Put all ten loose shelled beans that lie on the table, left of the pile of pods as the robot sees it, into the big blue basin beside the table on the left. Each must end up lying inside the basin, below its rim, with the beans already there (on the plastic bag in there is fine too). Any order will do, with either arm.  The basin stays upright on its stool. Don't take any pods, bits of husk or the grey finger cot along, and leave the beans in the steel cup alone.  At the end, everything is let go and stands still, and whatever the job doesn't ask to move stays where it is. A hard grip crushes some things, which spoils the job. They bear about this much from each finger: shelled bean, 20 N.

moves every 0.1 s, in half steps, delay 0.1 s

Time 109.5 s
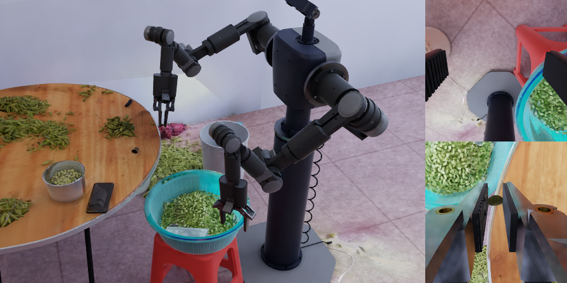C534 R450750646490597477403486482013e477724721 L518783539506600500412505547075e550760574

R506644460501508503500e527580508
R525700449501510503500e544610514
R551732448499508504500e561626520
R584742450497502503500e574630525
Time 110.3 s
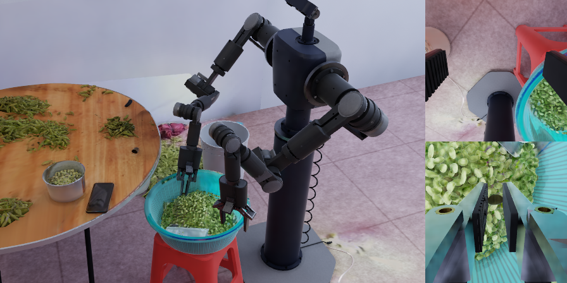C534 R472825627483594472403480490013e498762729 L518783539506600500412505547075e550760574

R535534498e517518506
R509506499
hold
hold
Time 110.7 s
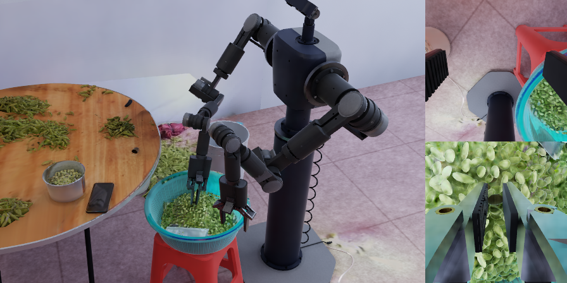C534 R480833626485594471403481489013e503767730 L518783539506600500412505547075e550760574

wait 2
R500500500500500500511
R500498500500500500511
R500480500500500500508
R500462500
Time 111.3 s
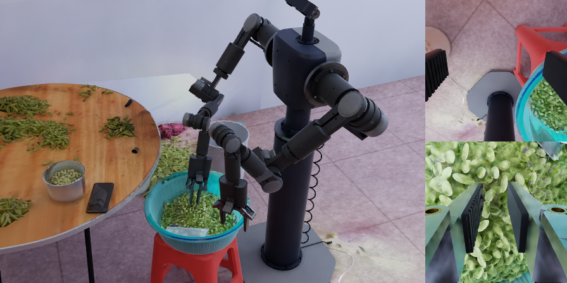C534 R480832626484594471403481489021e502767730 L518783539506600500412505547075e550760574

R499428502
R502404505
R504396512e463464497
R508398518e461464501
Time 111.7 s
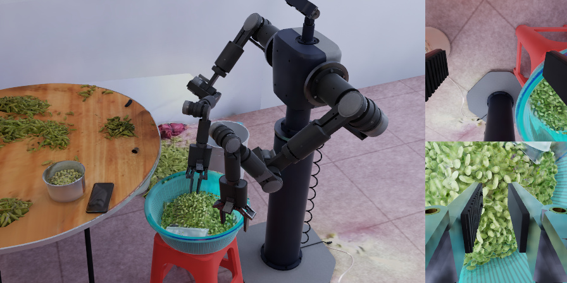C534 R481816627485594471402481489022e499763729 L518783539506600500412505547075e550760574

R507420528
R514440533
R508470520
R499492504
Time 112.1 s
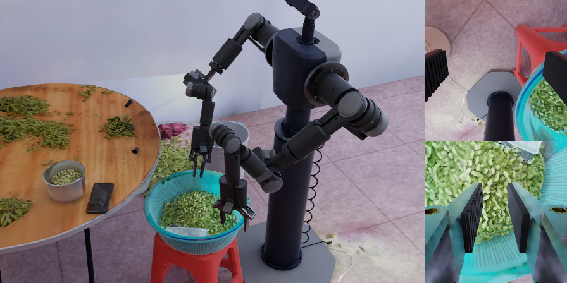C534 R484801633485594470403480489022e493758729 L518783539506600500412505547075e550760574

hold
hold
hold
hold
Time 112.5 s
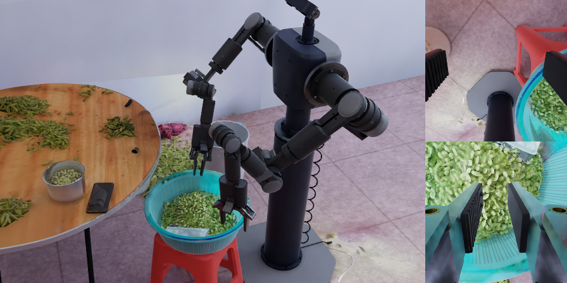C534 R484800633484594470403480489022e493758729 L518783539506600500412505547075e550760574

hold
hold
hold
hold
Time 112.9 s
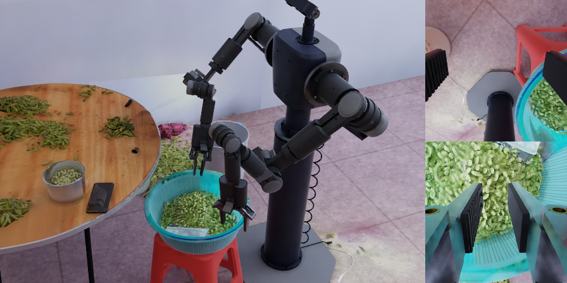C534 R484800633484594470403480489022e493758729 L518783539506600500412505547075e550760574

hold
hold
hold
hold
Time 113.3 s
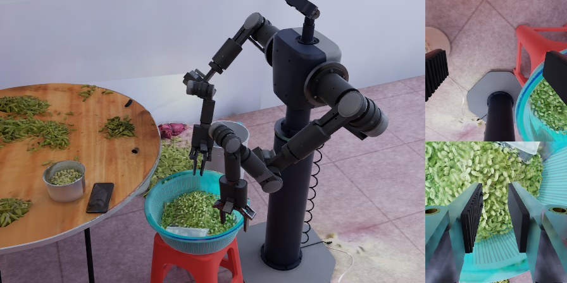C534 R484800633484594470403480489022e493758729 L518783539506600500412505547075e550760574

done
